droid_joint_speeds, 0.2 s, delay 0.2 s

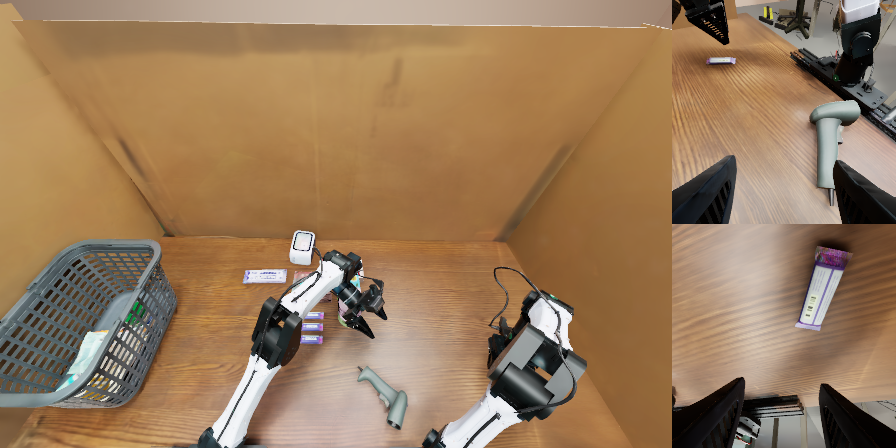R joints -46 115 89 -83 6 -26, 202 -483 97, -29 13 -95, -35 -94 -2, 51. L joints -34 143 132 -87 63 94, 292 -136 167, -56 -70 -45, -81 58 10, 62. Camera -45 -14 913, 71 0 -71, 1 -100 1

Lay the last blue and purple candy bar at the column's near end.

[0.00, 0.12, -0.14, 0.24, -0.01, 0.00, 0.50, -0.01, -0.03, -0.07, 0.06, -0.01, -0.05, 0.37]
